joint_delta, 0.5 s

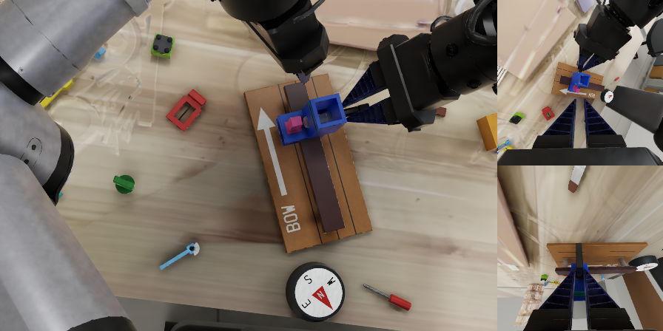R joints -58 -29 51 -68 -87 72 15, 354 9 71, -19 46 -87, -93 -35 2, 18. L joints -55 49 -36 -90 91 90 96, 359 103 188, -16 -46 -87, -73 -54 42, 17. Camera 126 220 847, 17 -10 -98, 9 -99 12

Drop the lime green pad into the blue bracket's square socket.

R468445480393466566469499 L518528472521417474401524
